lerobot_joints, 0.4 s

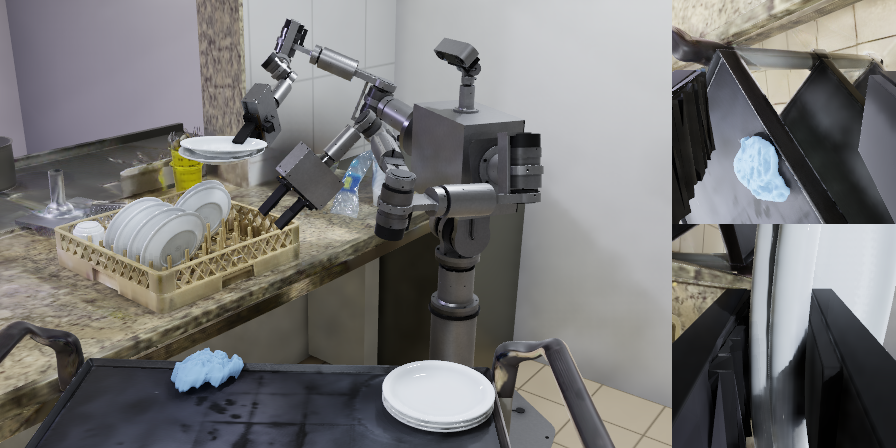R joints 21 39 5 -100 68 36 -41, 528 -64 385, 63 67 -40, 27 29 92, 13. L joints -4 62 -23 -108 -51 103 -19, 516 185 278, 73 0 -68, -66 -25 -71, 50. Camera 928 1741 844, -32 -88 -34, -94 34 0
{"right_j1.pos": 20.9, "right_j2.pos": 39.4, "right_j3.pos": 4.7, "right_j4.pos": -99.6, "right_j5.pos": 68.5, "right_j6.pos": 36.0, "right_j7.pos": -41.2, "right_grip.pos": 19, "left_j1.pos": -4.4, "left_j2.pos": 62.4, "left_j3.pos": -22.6, "left_j4.pos": -108.4, "left_j5.pos": -51.1, "left_j6.pos": 103.1, "left_j7.pos": -18.8, "left_grip.pos": 69}

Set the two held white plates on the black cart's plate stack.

{"right_j1.pos": 20.9, "right_j2.pos": 39.4, "right_j3.pos": 4.7, "right_j4.pos": -99.6, "right_j5.pos": 68.5, "right_j6.pos": 36.0, "right_j7.pos": -41.2, "right_grip.pos": 0, "left_j1.pos": -9.5, "left_j2.pos": 65.6, "left_j3.pos": -26.6, "left_j4.pos": -113.0, "left_j5.pos": -43.6, "left_j6.pos": 95.3, "left_j7.pos": -2.0, "left_grip.pos": 69}
